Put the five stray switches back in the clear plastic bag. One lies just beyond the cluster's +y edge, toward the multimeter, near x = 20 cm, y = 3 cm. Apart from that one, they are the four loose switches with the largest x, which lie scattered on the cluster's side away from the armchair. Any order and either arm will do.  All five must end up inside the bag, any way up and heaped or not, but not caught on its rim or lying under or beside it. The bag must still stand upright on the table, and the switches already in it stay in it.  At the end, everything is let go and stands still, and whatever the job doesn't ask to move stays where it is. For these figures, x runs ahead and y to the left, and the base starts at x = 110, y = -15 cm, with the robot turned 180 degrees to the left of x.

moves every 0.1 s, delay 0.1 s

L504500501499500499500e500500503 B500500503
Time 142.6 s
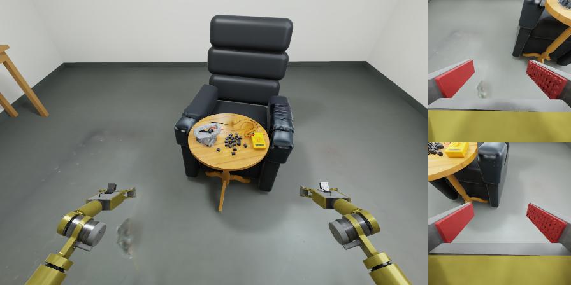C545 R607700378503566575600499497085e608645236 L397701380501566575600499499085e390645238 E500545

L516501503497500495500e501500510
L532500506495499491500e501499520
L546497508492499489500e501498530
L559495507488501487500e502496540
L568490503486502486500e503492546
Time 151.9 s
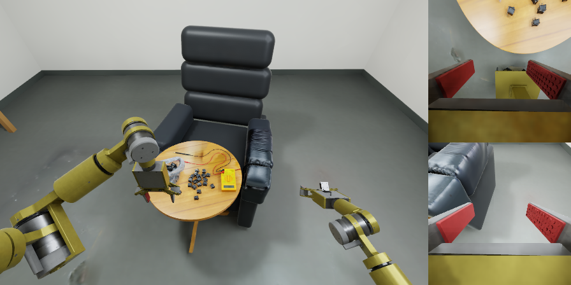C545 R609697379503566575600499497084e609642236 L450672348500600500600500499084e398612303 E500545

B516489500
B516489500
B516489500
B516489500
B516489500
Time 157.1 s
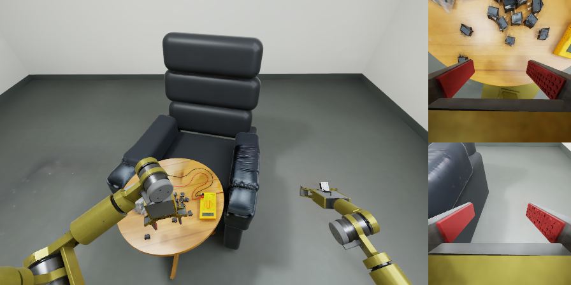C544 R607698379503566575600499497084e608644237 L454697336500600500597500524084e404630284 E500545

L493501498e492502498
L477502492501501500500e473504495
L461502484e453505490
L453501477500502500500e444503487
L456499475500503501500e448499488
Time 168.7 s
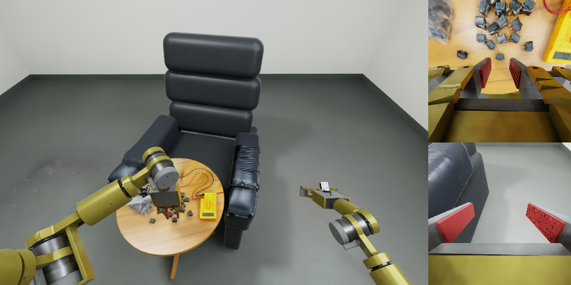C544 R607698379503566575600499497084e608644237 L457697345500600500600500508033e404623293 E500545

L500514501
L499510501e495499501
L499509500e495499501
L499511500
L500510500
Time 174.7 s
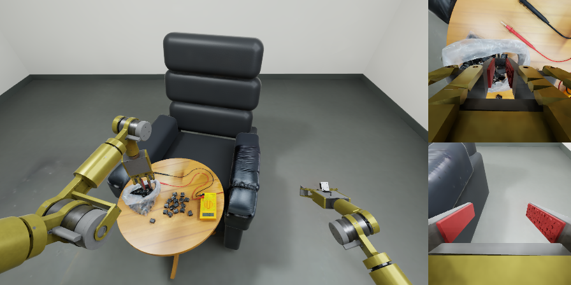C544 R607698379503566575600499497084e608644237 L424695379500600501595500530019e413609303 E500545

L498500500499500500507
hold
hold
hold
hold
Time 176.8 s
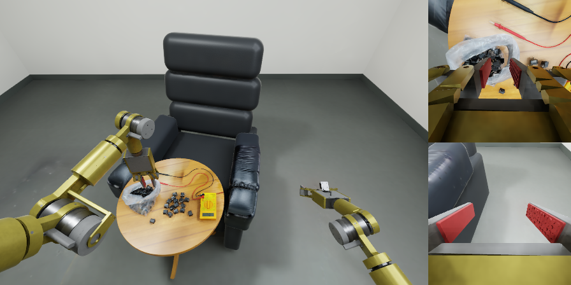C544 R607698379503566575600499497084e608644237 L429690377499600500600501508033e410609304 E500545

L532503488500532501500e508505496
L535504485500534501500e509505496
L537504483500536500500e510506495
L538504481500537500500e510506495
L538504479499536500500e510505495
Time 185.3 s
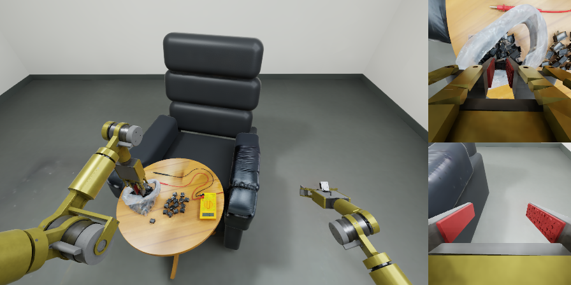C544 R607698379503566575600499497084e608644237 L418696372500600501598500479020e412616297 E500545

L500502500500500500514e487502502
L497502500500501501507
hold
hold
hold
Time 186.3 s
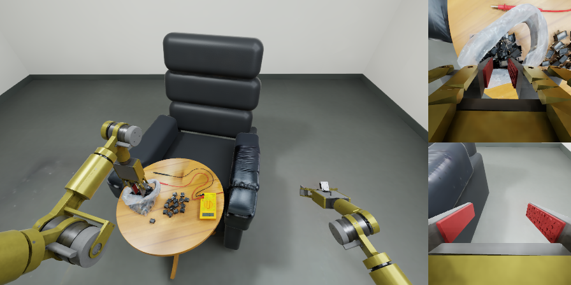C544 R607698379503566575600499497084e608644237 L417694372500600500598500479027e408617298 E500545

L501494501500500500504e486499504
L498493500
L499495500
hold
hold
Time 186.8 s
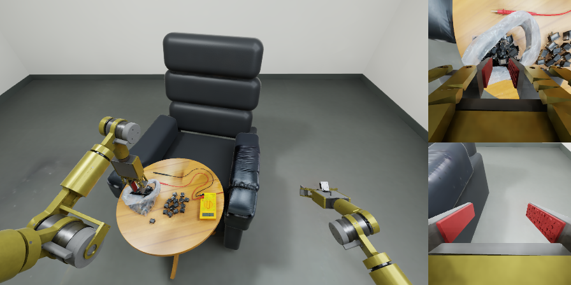C544 R607698379503566575600499497084e608644237 L418691372500600500598500479029e405616299 E500545

hold
L503499501e499500501
L511496503502499500500e495501501
L522495502504498501500e491503499
L533495496504499501500e488504499
L542501484e487505498
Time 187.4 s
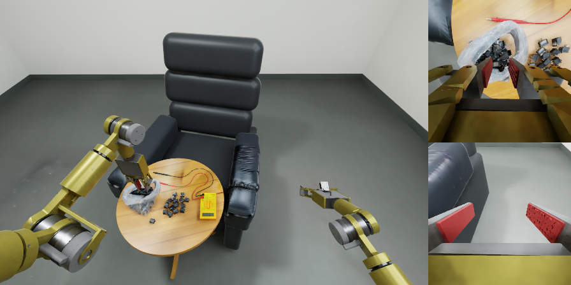C544 R607698379503566575600499497084e608644237 L423689373500600503598501481029e403616299 E500545

L546507470501502500500e486506497
L545512458499503500500e486507495
L538516451496503500500e489506496
L528515455495502500500e492504497
L515510469497502500500e495503498
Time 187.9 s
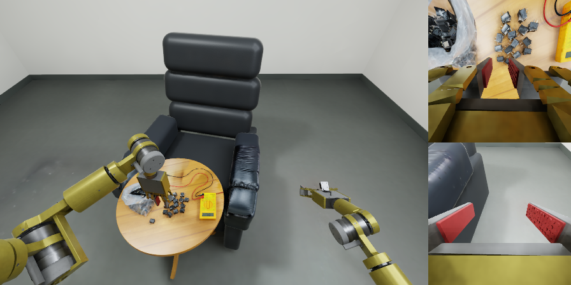C544 R607698379503566575600499497084e608644237 L447693354500600502598500480029e397619298 E500545

L505504488e498502499
L500502498
hold
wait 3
L501506501
L501511501
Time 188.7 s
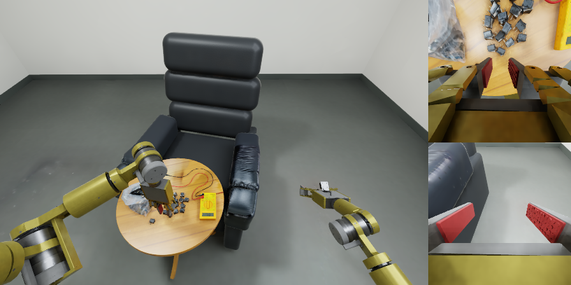C544 R607698379503566575600499497084e608644237 L450695348500600500598500478029e396620297 E500545

L500512500
L500511500499500501500
L500510500e508504496
L501509500e507506494
L502509499
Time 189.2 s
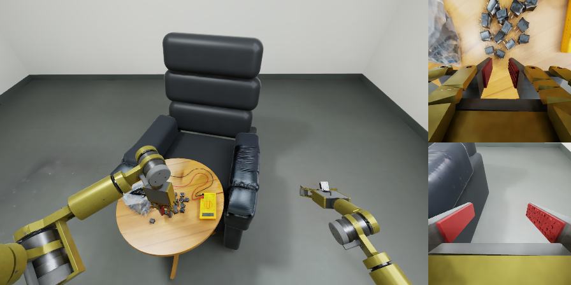C544 R607698379503566575600499497084e608644237 L450700349500600500597500478029e397621296 E500545

L501507500
L500507500
L500506500
L500506500
L500505500
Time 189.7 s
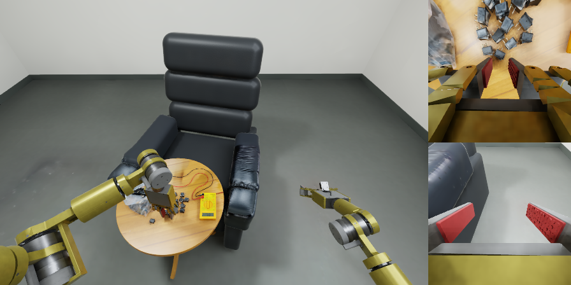C544 R607698379503566575600499497084e608644237 L450704349500600500598500478029e398622295 E500545

L499504500
L499503500
L500503500
L500504500
L500504500
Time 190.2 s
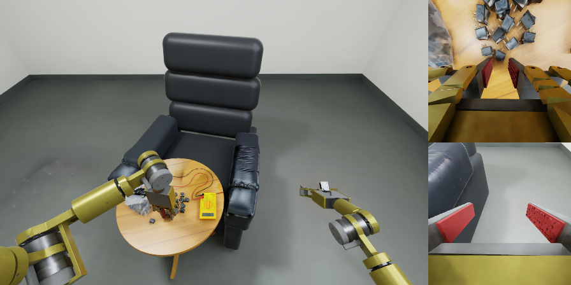C544 R607698379503566575600499497084e608644237 L450705349500600500598500478029e399622295 E500545

L500503500
L500503500
L500503500
L500502501
L500502502
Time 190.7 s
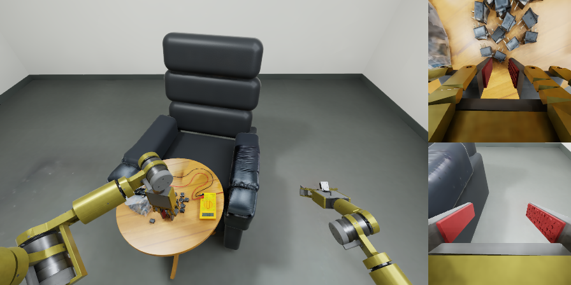C544 R607698379503566575600499497084e608644237 L450707349500600499598500478029e399622294 E500545

L501502502
L501501502
L500501502
L500500502
L501500502
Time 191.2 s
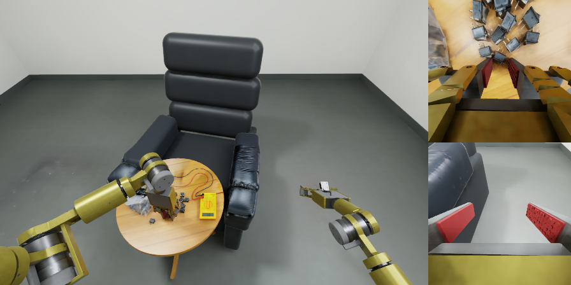C544 R607698379503566575600499497084e608644237 L450708349500600499598500478029e399622295 E500545

L501500502
hold
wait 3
L499501501
L499501502501499500500
L499500501501499500495
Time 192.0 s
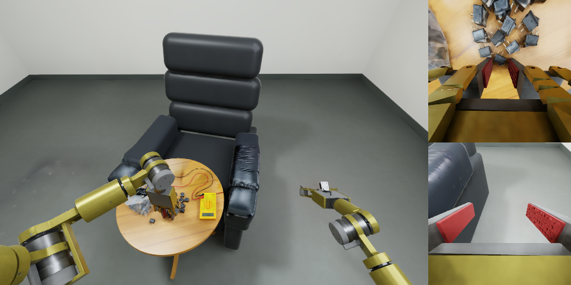C544 R607698379503566575600499497084e608644237 L450708350500600499598500478029e400622295 E500545

L500500500500500500495
L500501500500500500495
L500501500500500500492
L500500500500500500492
L500500500500500500492
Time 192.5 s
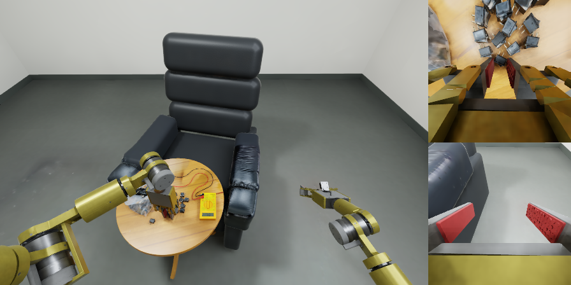C544 R607698379503566575600499497084e608644237 L450708351499600500598501479023e400622295 E500545

L500500500500500500495
L500501500500500500495
L500497499500500500506
L499492498
L500488499
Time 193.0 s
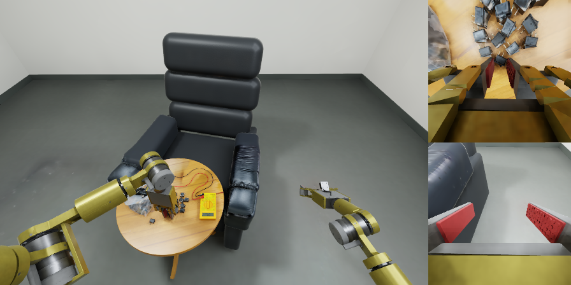C544 R607698379503566575600499497084e608644237 L450707351500600500598500478022e400622295 E500545

L500487500
L500487501
L500486501
L501486500
L501491500
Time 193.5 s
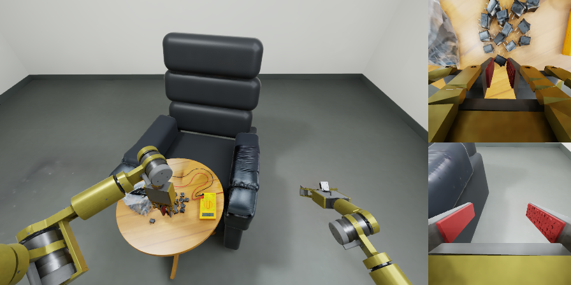C544 R607698379503566575600499497084e608644237 L450700350499600500598501478022e399621296 E500545

L500491500
L500488500
L500486501
L500486501
L500486500
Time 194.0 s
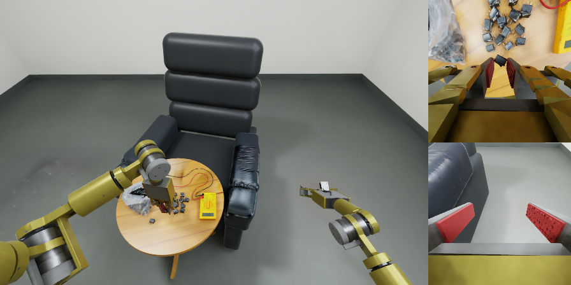C544 R607698379503566575600499497084e608644237 L450694350499600500598501478022e399620297 E500545

L501491500
L501497501
hold
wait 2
L493498509501496500500e500499501
L477495530502487500500e501495504
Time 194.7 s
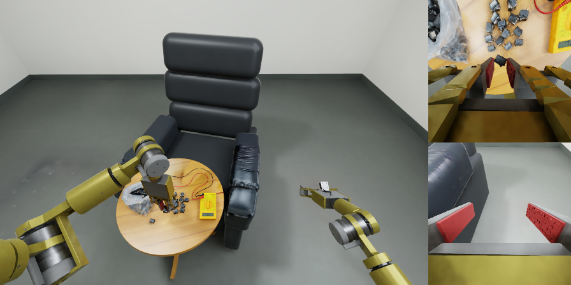C544 R607698379503566575600499497084e608644237 L450691351500600500598500479022e399618298 E500545

L458493549502477500500e503491507
L445494551501472500500e504488509
L445498540499472499500e504488508
L455502525498477499500e505490507
L473503511498486499500e503494504
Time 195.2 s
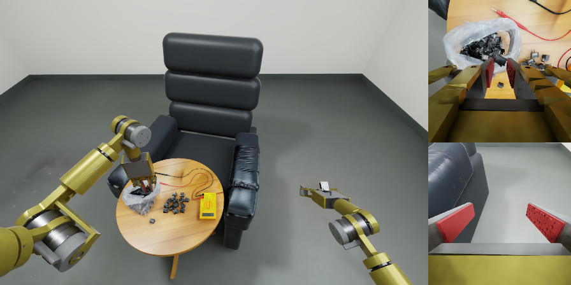C544 R607698379503566575600499497084e608644237 L426689372499600501598501522022e400614302 E500545

L490501503499495499500e501498501
hold
hold
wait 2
L500505501
L500508502
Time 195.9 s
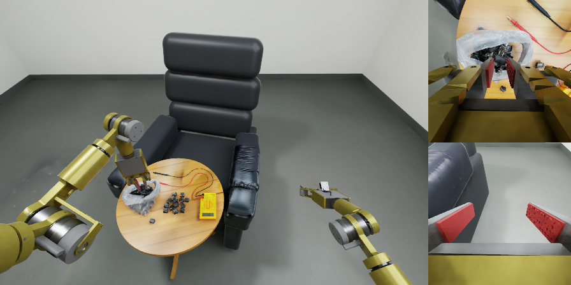C544 R607698379503566575600499497084e608644237 L421689374500600500595500530022e401613302 E500545

L500508501
L500508501
L500507501
L500504500e492500501
L500504500e491500501
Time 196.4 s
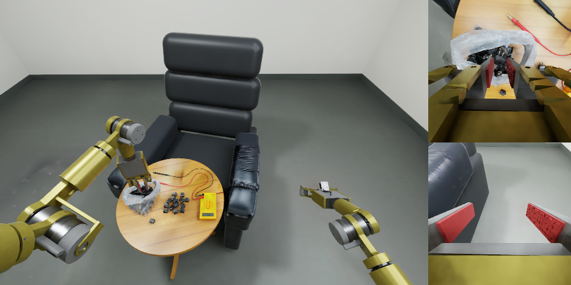C544 R607698379503566575600499497084e608644237 L421693374500600500595500530022e401612302 E500545

L498505501
L500505500
L500503500500499500514
L500501500500499500507
hold
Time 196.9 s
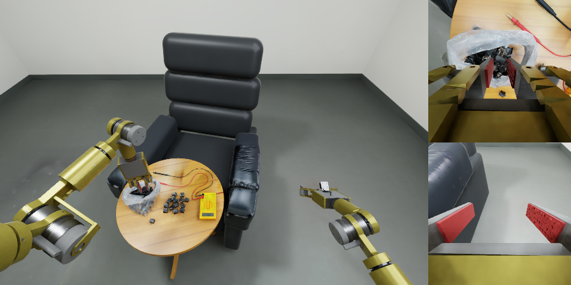C544 R607698379503566575600499497084e608644237 L422694375500600500595500530024e399612303 E500545

hold
hold
hold
L500496500
L500491500
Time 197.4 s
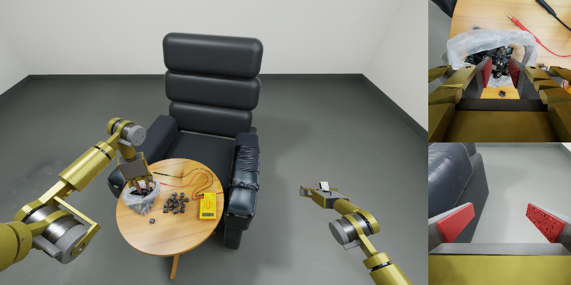C544 R607698379503566575600499497084e608644237 L422694375500600500595500530030e399612303 E500545

L500490500500500500507
L500491500500500500507e493498502
L500495500500500500506e493499501
L498499500
hold
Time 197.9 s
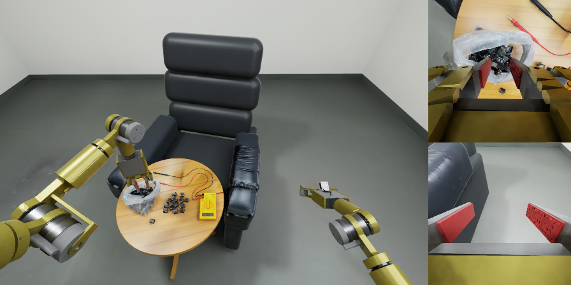C544 R607698379503566575600499497084e608644237 L421691374500600499595500531035e398611304 E500545

hold
hold
L500499500501501500500e498502498
L501498497502503501500e492506496
L504498491503506501500e485509493
L508499482503510501500e478513489
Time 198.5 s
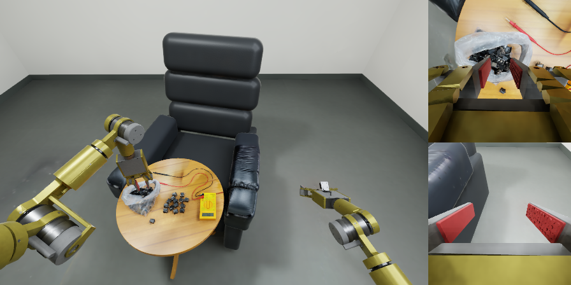C544 R607698379503566575600499497084e608644237 L422690374500600502596500528035e395612303 E500545

L513502470502513501500e475514486
L517505457501515501500e473514484
L518508447498516500500e474513483
L516509444496515500500e478511485
L513507450497512500500e483508488
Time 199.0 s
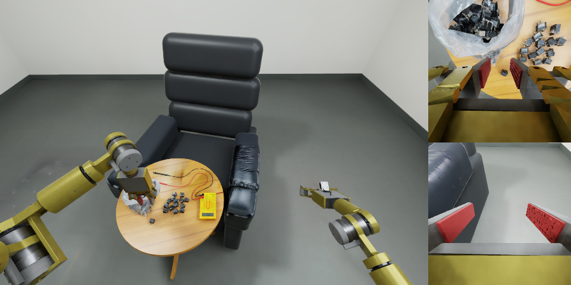C544 R607698379503566575600499497084e608644237 L430691354500600503600500503035e383619296 E500545

L508505467498508500500e489505492
L502503486499503500500e495502496
L500501497
hold
hold
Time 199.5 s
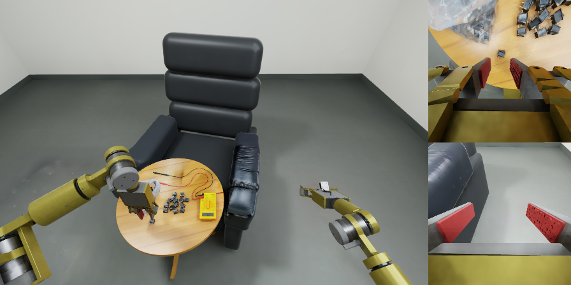C544 R607698379503566575600499497084e608644237 L433693343500600500600500494035e379621293 E500545

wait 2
L501505501500507500500
L502510502500513500500
L502512502500515500500
L501512503500515500500
L500512503499514500500e506505497
L501512503499514500500e508507495
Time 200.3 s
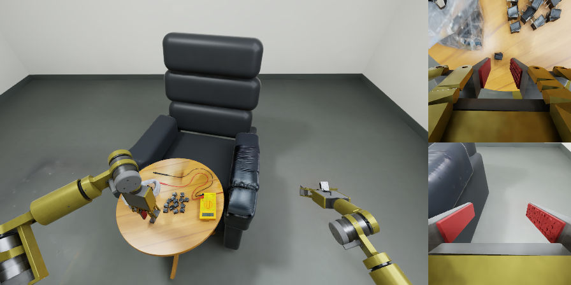C544 R607698379503566575600499497084e608644237 L434697344500600500596500473035e378620294 E500545

L503513502500514499500
L502513503500514500500
L500512501500508500500
L500512500e507509492
L500511499e509511491
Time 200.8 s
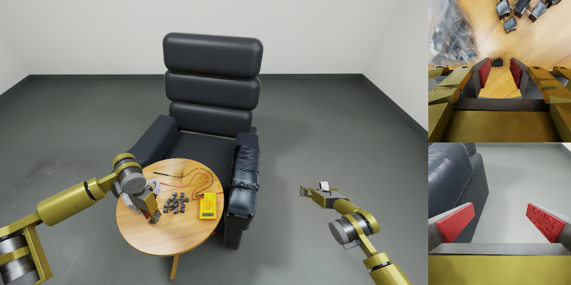C544 R607698379503566575600499497084e608644237 L435703345501600500587499451035e380621293 E500545

L501510498
L500506499
L500504500
L500502500500500500495
L500501499500500500495e504503498
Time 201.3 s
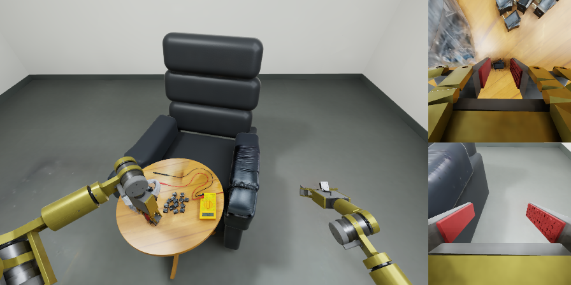C544 R607698379503566575600499497084e608644237 L434707345501600500587499451035e382623291 E500545

L500500500500500500495e504503498
L501500500500500500492
L500501500500500500492
L500501500500500500492
L500500500500500500492
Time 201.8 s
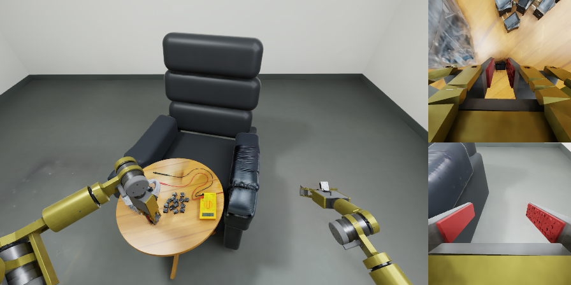C544 R607698379503566575600499497084e608644237 L435707346501600500587499451022e383624290 E500545

L500500500500500500492
L500500500500500500492
L500500500500500500495
L500501500500500500495
L500497500500500500506
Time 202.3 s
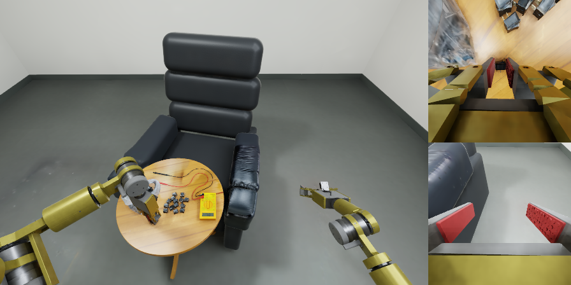C544 R607698379503566575600499497084e608644237 L435707346501600500587499451020e383624290 E500545

L500492500
L500489500
L500487500
L500486500
L500486501
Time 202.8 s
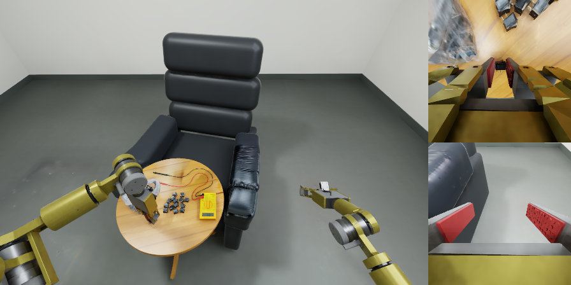C544 R607698379503566575600499497084e608644237 L434703345500600499587499451020e382624291 E500545

L500486501
L500491500e504501500
L500491500e505501500
L501487501
L501486501
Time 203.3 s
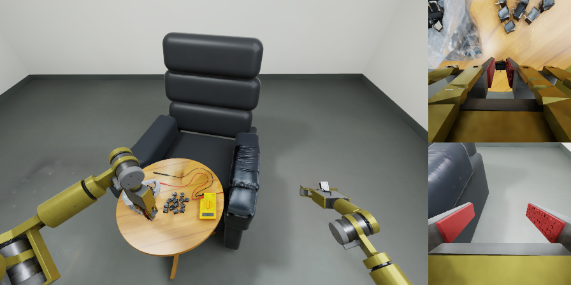C544 R607698379503566575600499497084e608644237 L434697345500600500587500451020e383623292 E500545

L501486501
L500486500
L500491500
L500497500
hold
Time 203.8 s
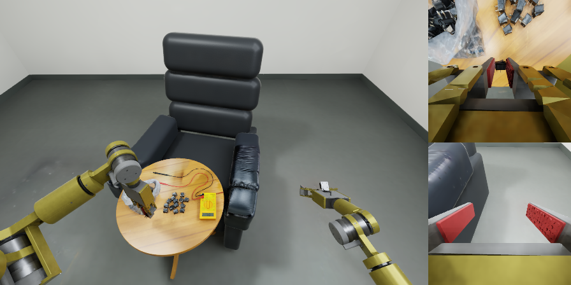C544 R607698379503566575600499497084e608644237 L434691345500600500587499451020e383622293 E500545

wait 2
L498500506500498501500e503498503
L493498521501492501500e506494508
L486496538502485501500e509490512
L480494547502481501500e513486516
L478493548501479500500e515483518
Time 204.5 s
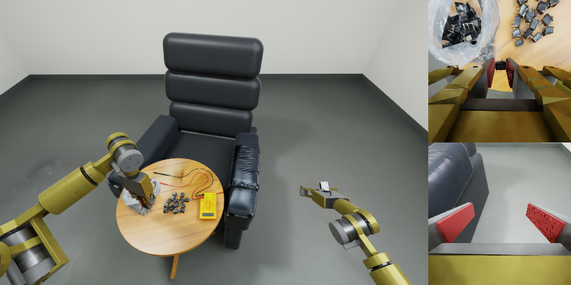C544 R607698379503566575600499497084e608644237 L430689356499600501594501465020e386618297 E500545

L479494542500478499500e515482518
L483495533499481499500e515482516
L488497522499486499500e512485513
L495498512499491499500e508491508
L498499505499497500500e504496504
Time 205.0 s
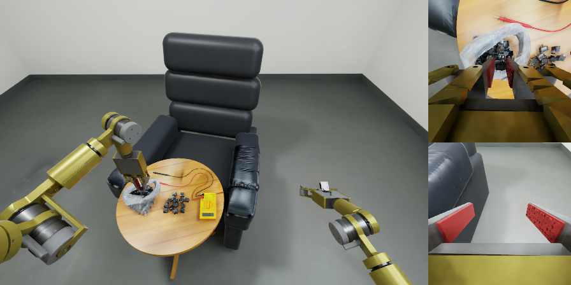C544 R607698379503566575600499497084e608644237 L421687373500600501600500496020e392611304 E500545

hold
hold
hold
hold
L500505500
L501509500
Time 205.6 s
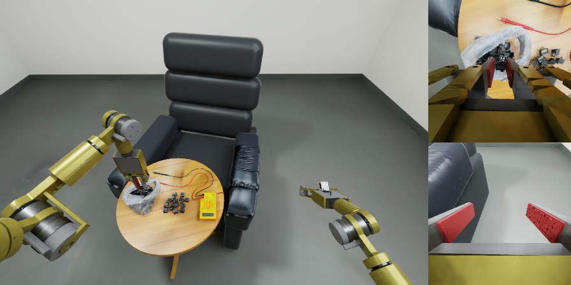C544 R607698379503566575600499497084e608644237 L420687374500600500600500499020e393609305 E500545

L501509500
L501508500500500499500
L500508500
L500507500
L500506500
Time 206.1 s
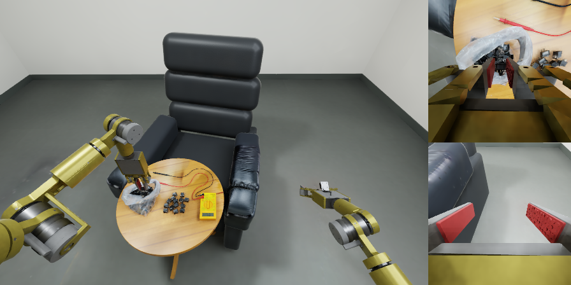C544 R607698379503566575600499497084e608644237 L421690375500600500600500499020e394610305 E500545

L500506500
L500505500
L500505500
L500503500
L500501500500499500514
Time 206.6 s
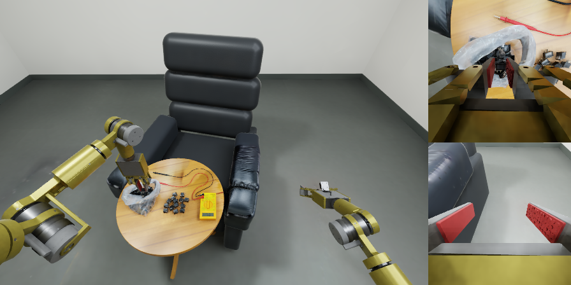C544 R607698379503566575600499497084e608644237 L421693375501600500600499499020e394610304 E500545

L500500500500500500507
hold
hold
hold
hold
L500495500500500500518
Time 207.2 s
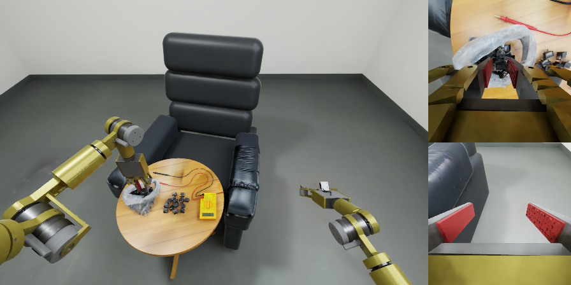C544 R607698379503566575600499497084e608644237 L421693375501600500600499499027e394610304 E500545

L500489500500500500518
L500489500500500500514
L500495500
hold
hold
